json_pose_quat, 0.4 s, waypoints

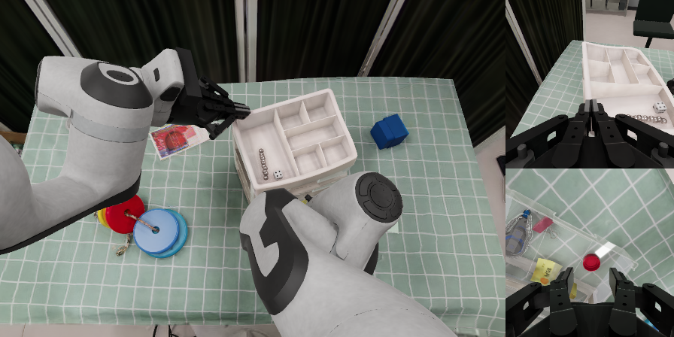R 338 -116 98, 6 20 -98, -80 59 7, 43. L 521 24 263, 29 -77 -56, -94 -35 0, 1. Camera 168 -31 847, 38 3 -93, 9 -100 1
{"right": {"position": [0.338, -0.116, 0.098], "rotation": [0.070, -0.445, 0.890, 0.077], "gripper": 0.043}, "left": {"position": [0.521, 0.024, 0.263], "rotation": [0.266, 0.726, -0.505, 0.385], "gripper": 0.001}}

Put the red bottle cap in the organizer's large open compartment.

{"right": {"position": [0.346, -0.108, 0.098], "rotation": [0.059, -0.460, 0.882, 0.082]}, "left": {"position": [0.518, 0.023, 0.256], "rotation": [0.265, 0.728, -0.506, 0.379], "gripper": 0.000}}
